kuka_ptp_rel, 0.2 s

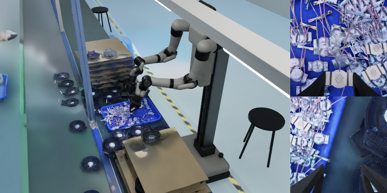R joints 1 23 -13 -112 13 72 -7, 521 -163 86, 42 16 -89, 35 -94 0, 54. L joints 2 -9 -18 -95 -13 72 -5, 548 24 68, 41 -14 -90, -31 -95 1, 38. Torso joints 709. Base. Camera 969 1531 1245, -27 -78 -56, -94 33 0

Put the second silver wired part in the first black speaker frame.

R: PTP_REL {A1 0.00, A2 -2.39, A3 0.00, A4 0.57, A5 -0.45, A6 0.55, A7 1.52}
R: GRIP(55.7)
L: PTP_REL {A1 -1.75, A2 5.07, A3 1.03, A4 -2.63, A5 1.13, A6 1.30, A7 -3.67}
L: GRIP(0.0)
